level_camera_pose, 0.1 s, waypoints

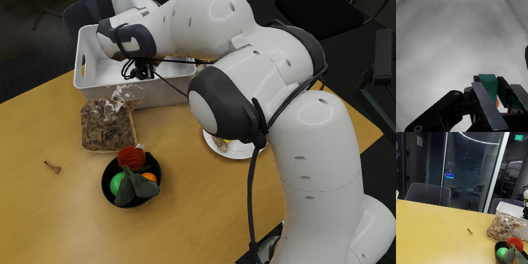R -178 701 618, 0 100 -2, -46 -1 -89, 22. Camera 763, 0 87 49, 100 0 0
R455675405500600498454499411022

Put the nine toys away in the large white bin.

R455677407500600500454500411000
